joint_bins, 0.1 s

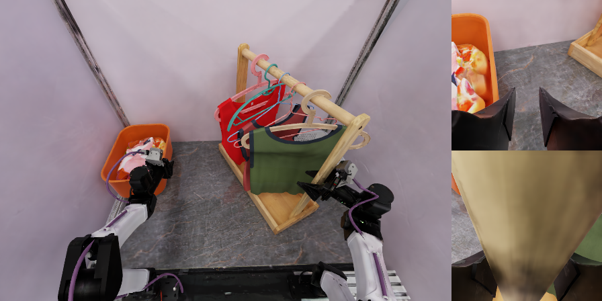R joints -27 53 36 24 -72 3, 287 -263 292, 69 72 4, 72 -69 6, 56. L joints 1 81 40 37 12 1, 443 276 210, 98 -20 -8, -20 -98 0, 29. Camera -64 17 848, 66 0 -75, -2 -100 -2

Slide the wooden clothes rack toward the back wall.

132 119 124 122 146 128 160 133 128 131 127 133 128 94
